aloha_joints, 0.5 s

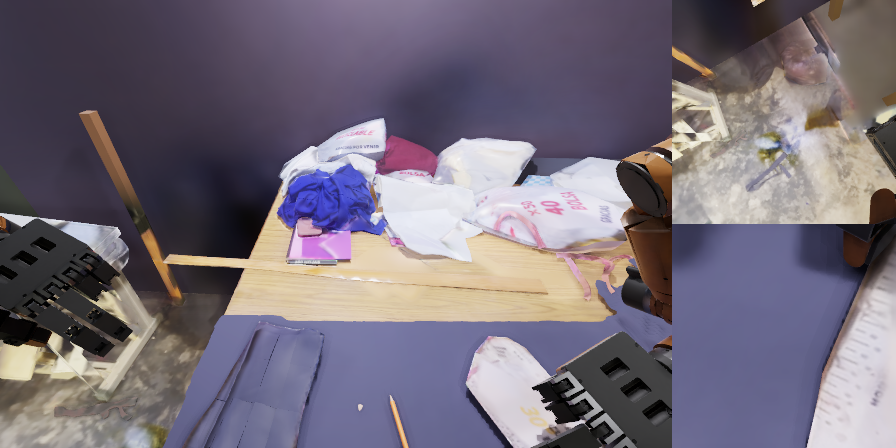R joints -2 62 62 98 -118 -104 -38, 247 -405 22, 2 -11 -99, -24 -97 11, 100, tips -83 -48 165, -152 -175 132, -126 -196 134, -37 -90 42, -19 -109 35. L joints -71 -31 -138 95 -151 -109 -99, 398 471 139, 2 11 -99, 22 -97 -11, 101, tips -97 62 158, -140 167 148, -116 190 146, -37 90 42, -18 109 35. Torso joints 611. Base. Camera 92 0 601, 80 0 -60, -1 -100 0
[-1.240, -0.542, -2.412, 1.654, -2.632, -1.910, -1.731, 0.67, -0.097, 0.062, 0.158, -0.140, 0.167, 0.148, -0.116, 0.190, 0.146, -0.037, 0.090, 0.042, -0.018, 0.109, 0.035, -0.040, 1.085, 1.076, 1.719, -2.064, -1.823, -0.657, 0.67, -0.083, -0.048, 0.165, -0.152, -0.175, 0.132, -0.126, -0.196, 0.134, -0.037, -0.090, 0.042, -0.019, -0.109, 0.035, 0.611, 0.000, 0.000, 0.000]

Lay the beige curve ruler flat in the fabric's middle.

[-1.240, -0.542, -2.412, 1.654, -2.632, -1.910, -1.731, 0.66, -0.098, 0.062, 0.159, -0.140, 0.167, 0.147, -0.116, 0.190, 0.146, -0.037, 0.091, 0.043, -0.018, 0.109, 0.035, -0.029, 1.076, 1.061, 1.722, -2.079, -1.830, -0.661, 0.93, -0.093, -0.054, 0.163, -0.169, -0.195, 0.131, -0.145, -0.218, 0.129, -0.037, -0.090, 0.043, -0.019, -0.109, 0.035, 0.611, 0.000, 0.000, 0.000]
